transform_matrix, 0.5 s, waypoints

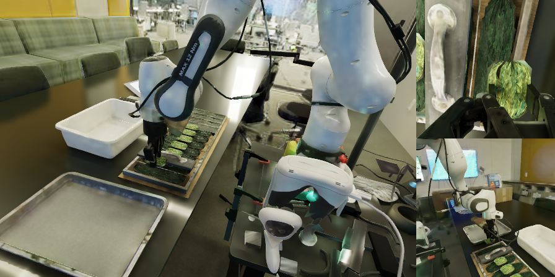R 489 159 97, 0 -2 -100, -23 97 -2, 38. Camera 123 716 586, 28 -82 -50, -92 -38 12
matrix: -0.972 -0.233 0.000 0.489 -0.233 0.972 -0.024 0.159 0.005 -0.024 -1.000 0.097; gripper: 0.038

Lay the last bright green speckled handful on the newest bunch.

matrix: -0.992 -0.123 0.011 0.492 -0.123 0.992 0.001 0.145 -0.011 0.000 -1.000 0.101; gripper: 0.000
